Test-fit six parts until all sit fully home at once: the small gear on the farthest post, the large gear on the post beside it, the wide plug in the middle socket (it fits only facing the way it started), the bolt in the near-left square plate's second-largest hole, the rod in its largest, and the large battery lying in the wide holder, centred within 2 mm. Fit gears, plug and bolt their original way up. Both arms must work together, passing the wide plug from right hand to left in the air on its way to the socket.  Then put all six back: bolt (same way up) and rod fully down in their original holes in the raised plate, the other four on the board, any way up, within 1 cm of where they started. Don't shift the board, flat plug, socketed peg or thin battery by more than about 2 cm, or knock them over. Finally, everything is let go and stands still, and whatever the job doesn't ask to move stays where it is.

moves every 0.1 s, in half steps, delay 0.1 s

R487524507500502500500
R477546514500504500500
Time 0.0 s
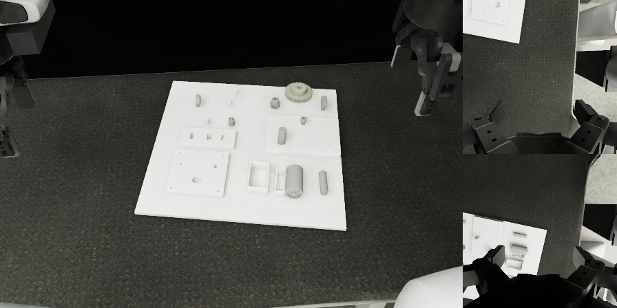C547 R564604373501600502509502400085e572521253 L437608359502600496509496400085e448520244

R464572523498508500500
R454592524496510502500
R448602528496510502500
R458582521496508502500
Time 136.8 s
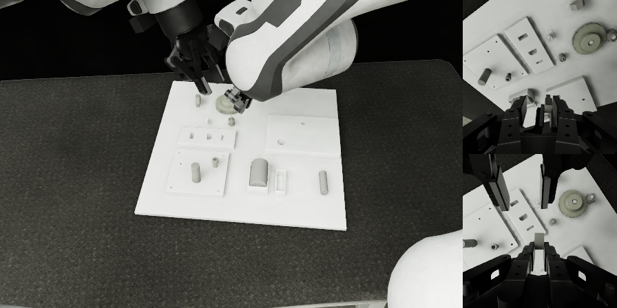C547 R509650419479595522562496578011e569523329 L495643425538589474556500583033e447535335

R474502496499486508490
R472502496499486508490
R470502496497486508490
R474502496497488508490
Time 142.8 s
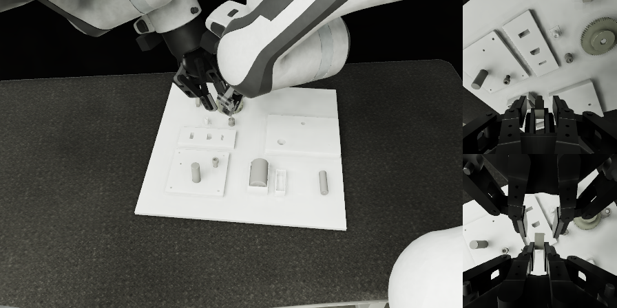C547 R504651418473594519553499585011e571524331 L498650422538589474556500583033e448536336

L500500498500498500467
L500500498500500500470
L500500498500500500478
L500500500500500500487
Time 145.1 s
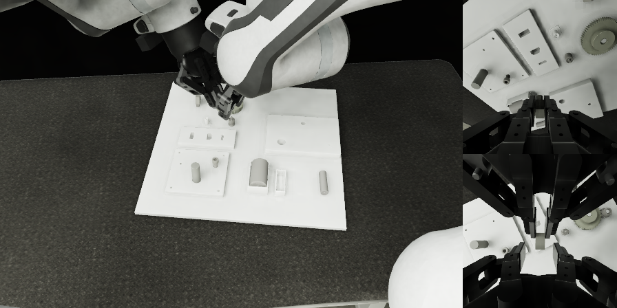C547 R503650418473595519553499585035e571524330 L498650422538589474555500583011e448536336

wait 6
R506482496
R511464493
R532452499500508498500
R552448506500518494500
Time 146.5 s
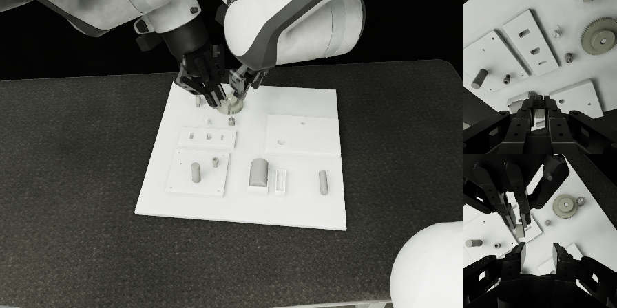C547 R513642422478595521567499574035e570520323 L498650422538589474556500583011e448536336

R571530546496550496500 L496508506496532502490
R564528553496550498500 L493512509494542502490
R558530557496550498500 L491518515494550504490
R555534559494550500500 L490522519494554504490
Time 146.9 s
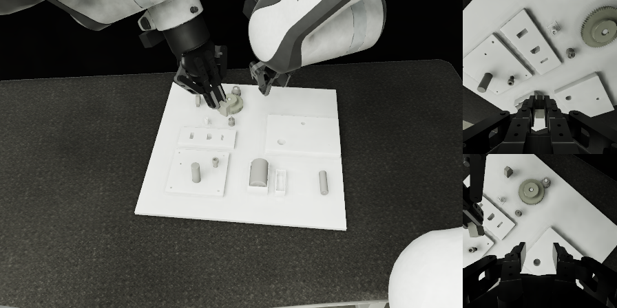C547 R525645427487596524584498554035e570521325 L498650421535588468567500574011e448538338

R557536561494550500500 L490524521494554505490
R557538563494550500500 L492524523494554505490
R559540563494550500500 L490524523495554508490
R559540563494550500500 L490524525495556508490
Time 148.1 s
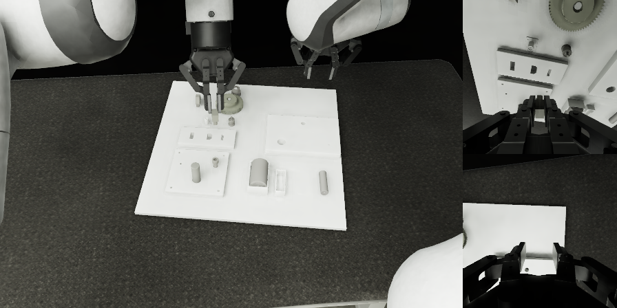C547 R550652445501598520600501492035e572529338 L496657424500586449600504508011e457560352

R501518514 L486530519499526510490
R499518512 L483526517499516510490
R499518512 L481522515501512508490
R499516510 L479520512501512508490
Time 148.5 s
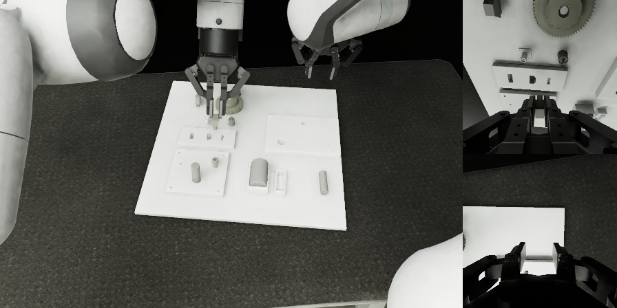C547 R550653446501598520600500491035e572529339 L496662426493585448600505495011e460566354

R499512508 L479520512501512508490
R500506506 L481520513501512510490
R500500504 L483516511501508510490
R500498504 L485510509501506510490
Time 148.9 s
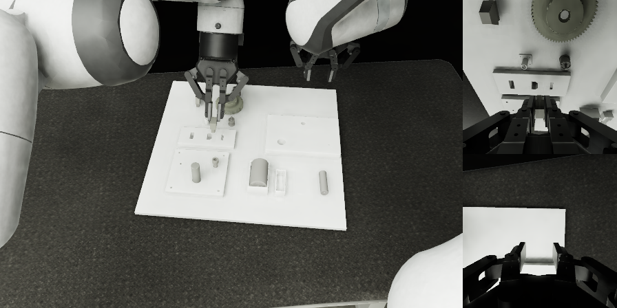C547 R550655447502598519600499491035e572531340 L495664426491585449599505491011e461568355

R500496502 L485506509501504510490
L483502509501504510490
L483500509501504508490
L483500509501504508490
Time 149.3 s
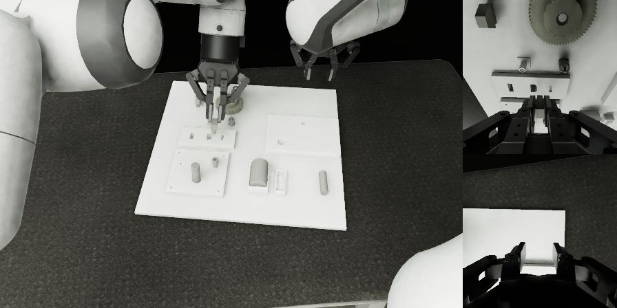C547 R550655448502598520600499491035e572531340 L495665426490585449599505490011e461569355

L487502507501504508490
L492502503
R500500496
R500500496
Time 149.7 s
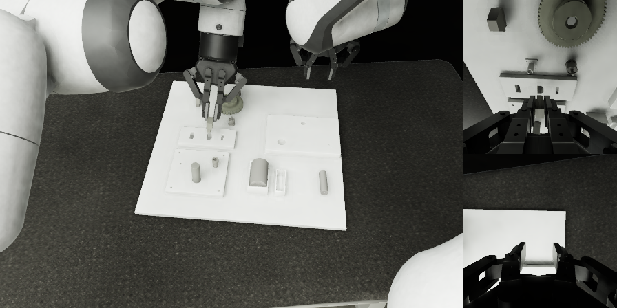C547 R550654448502598520600500491035e572531340 L494665427486585450599509488011e462570355

R500500496
R500500496
R500500496
R500500496
R500500496
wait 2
L498502498
L498504496
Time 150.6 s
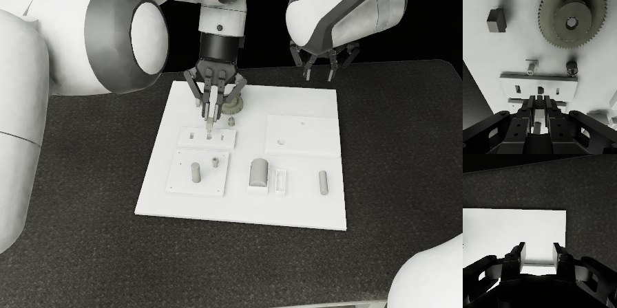C547 R550655447502598520600500491035e572531340 L493665427486585450599509488011e462571355

L498508496
L498510496
L498512496
L498514498
L498514498
L498516498
L500516500
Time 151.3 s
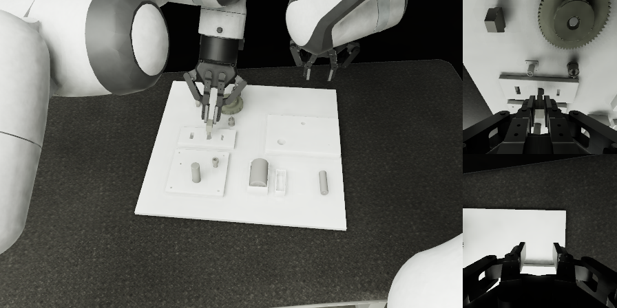C547 R550655447502598520600500491035e572531340 L493666427486585449599510488011e462571355

L500514500
L500514502
L500514502
L502514504
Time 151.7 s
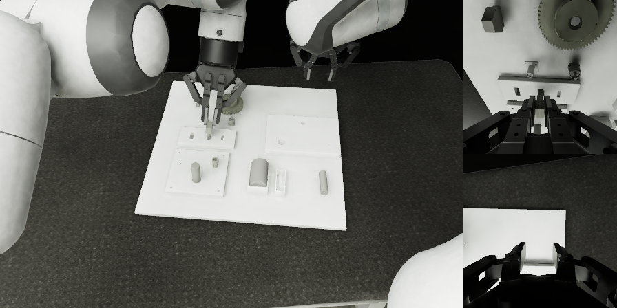C547 R550654447502598520600500491035e572530340 L493668426486584448599510488011e462572355

L502514504
L504514504
L504514506
L504514506
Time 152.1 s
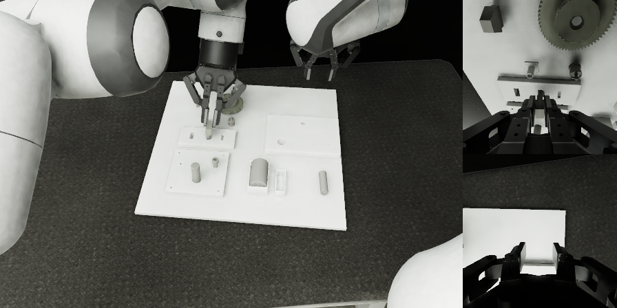C547 R550654447502598520600500491035e572530340 L493668426486584448599510488011e462572355

L505514508
L505514508
L505514510
L505514510
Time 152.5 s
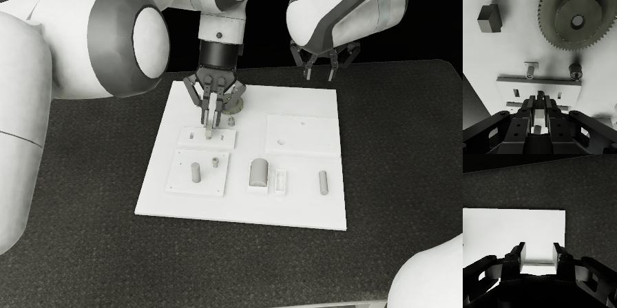C547 R550654447502598520600500491035e572530340 L493669426485584448599510488011e462572356

L505512510
L505512510
L507510513
L505510512
L505510510
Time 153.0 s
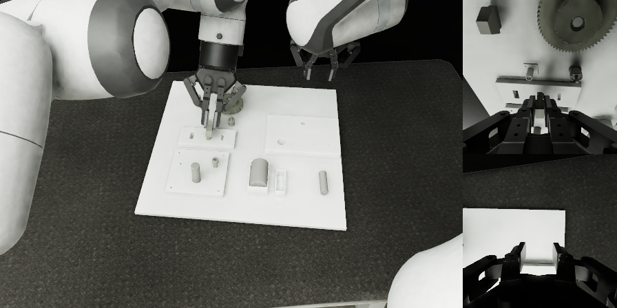C547 R550654447502598520600500491035e572530340 L493669426486584448599510488011e462573356

L504508506
L504506504
L502506502
hold
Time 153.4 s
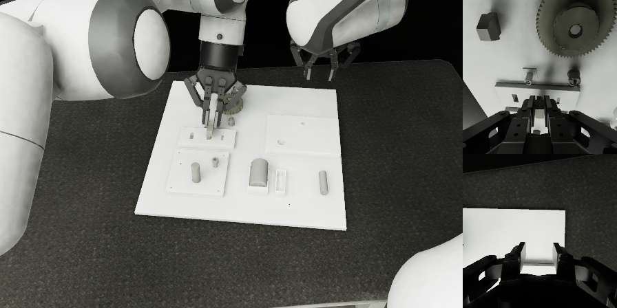C547 R550654447502598520600500491035e572530340 L493670427486585449599509488011e462573356

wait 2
L502496500
L502496500
L502496500
L502496500
L502496500
L502496500
L502496500
L500498500505500492490
L498500498507500487490
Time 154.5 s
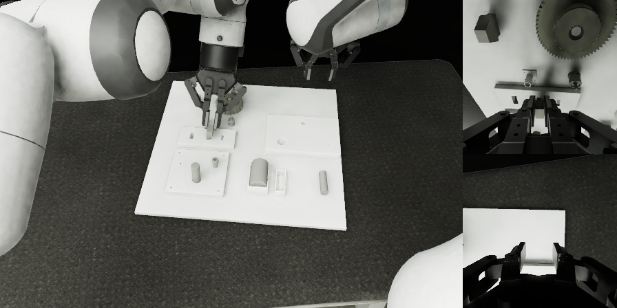C547 R550654447502598520600500491035e572530340 L493671427486585449599509488011e462573356

L498500498512498481490
L496498498514496477490
L498500498512496481490
L498500498509496485490
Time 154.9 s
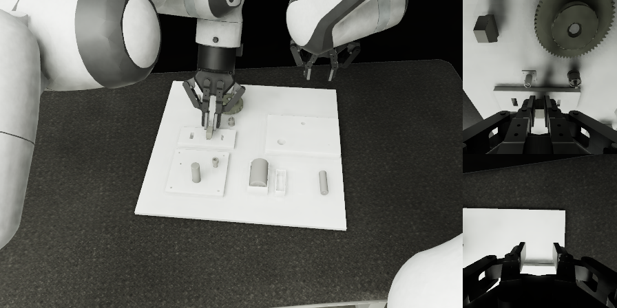C547 R550654447502598520600500491035e572530340 L493671427490587453599505487011e460568355

L498502498507496491490
L500504498505496492490
L500504498503496492490
L500502498501496492490
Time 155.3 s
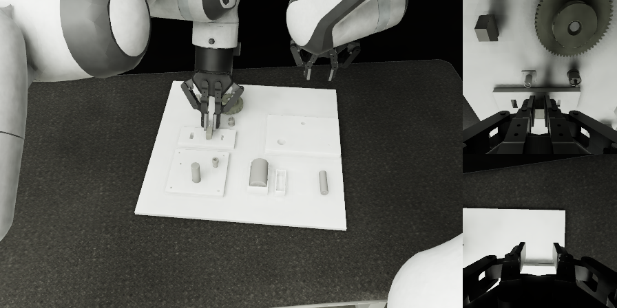C547 R550654447502598520600500491035e572530340 L493672427492589455599502487011e459565354

L500502498500496494490
L500502498500496494490
L500500498500496494490
L500498498500496494490
L500498498500496496516
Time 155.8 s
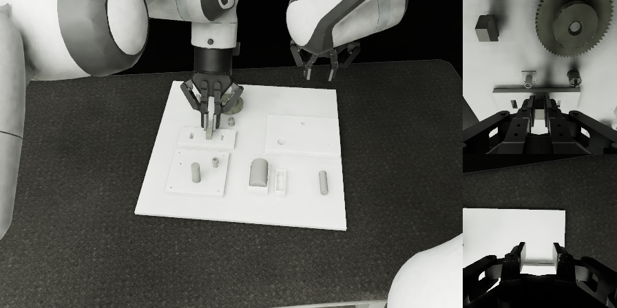C547 R550654447502598520600500491035e572530340 L493672427494589455599501488011e458564354

L500498498500498498516
L500498498500500498516
L499496490496500500508
L497494484
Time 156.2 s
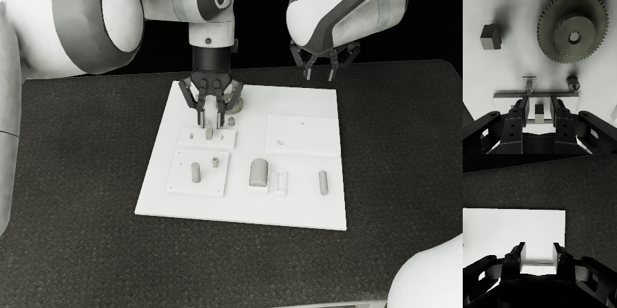C547 R550654447502598520600500491035e572530340 L493672429496591458599499489027e457564354

L497494482494500502500
L497494484
L497494486
L497492490
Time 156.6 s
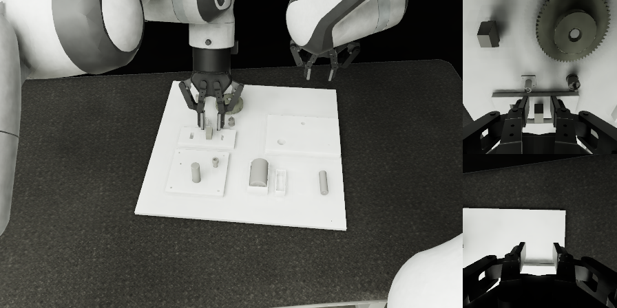C547 R550654447502598520600500491035e572530340 L493672428496590457599499489027e457564354

L496494494
L498496496
L500486502
L502476506
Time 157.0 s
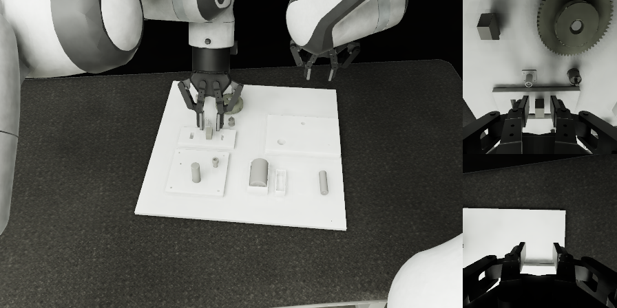C547 R550654447502598520600500491035e572530340 L493671427496589455599499489027e457563353

L501464510
L503454516
L501436516
L501424516
